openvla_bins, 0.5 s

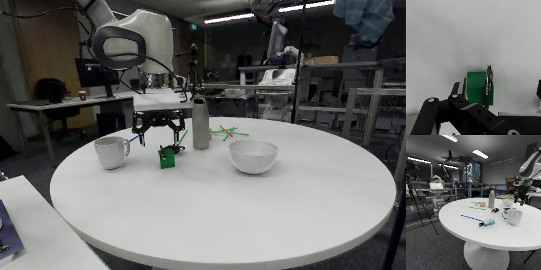R -129 28 623, -4 90 43, -97 7 -24, 88. Camera 304, -2 -96 -28

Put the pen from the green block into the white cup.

128 131 129 127 126 127 255
